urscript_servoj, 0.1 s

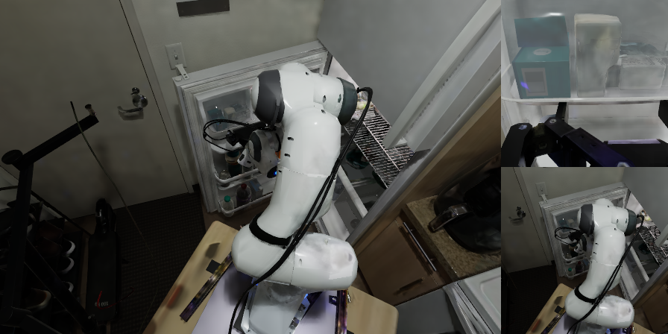R joints 16 38 16 -125 154 122 2, 536 425 130, 60 78 -18, 79 -61 -2, 88. Camera -197 1 950, 54 26 -80, 44 -90 0
servoj([0.2739, 0.6715, 0.2736, -2.1803, 2.6941, 2.1212, 0.0330])
rq_move(0)

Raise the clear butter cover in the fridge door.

servoj([0.2373, 0.4426, 0.3031, -2.3189, 2.6604, 2.1764, 0.1039])
